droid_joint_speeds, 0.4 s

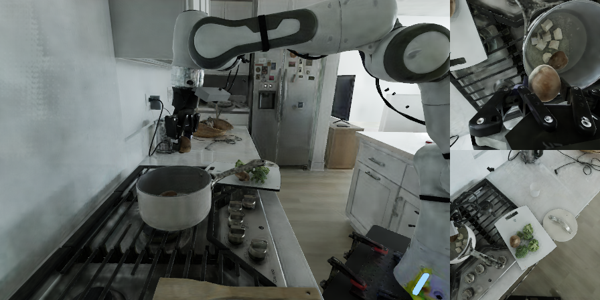R joints 41 24 -10 -78 5 107 8, 592 390 229, 8 7 -99, -36 93 4, 49. Camera 51 754 421, 67 -68 -30, -70 -71 2

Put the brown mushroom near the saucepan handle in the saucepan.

[0.00, 0.00, 0.00, -0.01, 0.00, 0.02, -0.02, 0.43]
